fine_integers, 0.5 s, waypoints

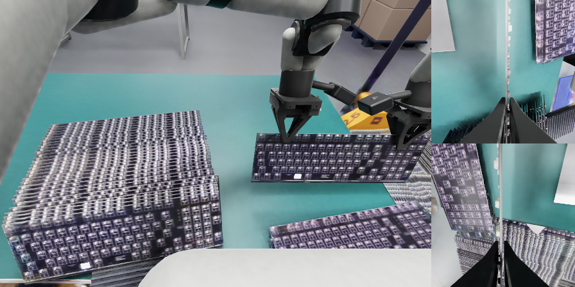R 381 -339 154, -32 0 -95, 95 2 -32, 5. L 382 -91 174, -32 -1 -95, -95 -1 32, 4. Base. Camera 65 60 481, 70 -1 -72, 0 -100 1
38111,-33935,15440,-20261,-20699,3340,522,38222,-9118,17363,20580,-20283,-3309,404,0,0,0

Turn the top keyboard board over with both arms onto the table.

43350,-33705,15497,-21574,-21891,1039,0,43169,-8868,17364,21815,-21530,-969,0,-5,-1,3
